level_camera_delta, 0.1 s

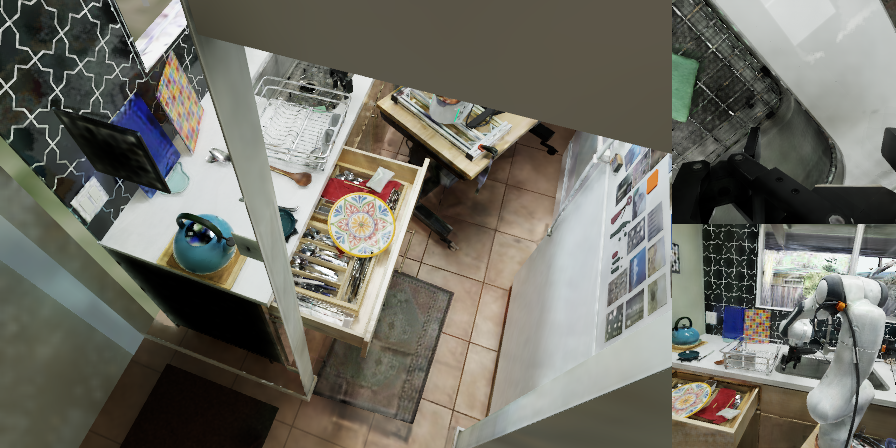R 9 1418 1490, -1 99 -14, 50 -12 -86, 88. Camera 1693, -1 86 51, 100 1 0

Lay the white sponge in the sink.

R550493479503497495500
